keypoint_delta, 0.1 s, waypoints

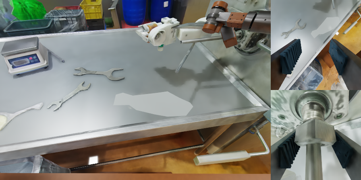R 482 296 653, 66 58 47, 12 54 -83, 46. L -166 5 325, 28 90 32, 75 0 -66, 46. Base. Camera 567, 0 73 69, 100 0 0

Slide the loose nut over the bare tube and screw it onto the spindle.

R500501499505523464494475538 L500499501496501502503501496 B500500500
